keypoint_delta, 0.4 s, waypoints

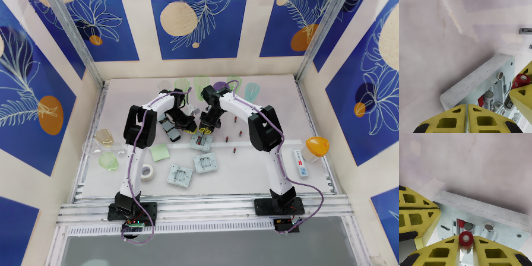R 10 911 558, -38 91 -16, 92 35 -20, 9. L -36 932 568, 60 75 -27, 64 -66 -40, 0. Camera 971, -1 86 52, 100 1 0

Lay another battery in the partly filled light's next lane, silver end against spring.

R498504485517501474501492477 L499506500495504500495503500
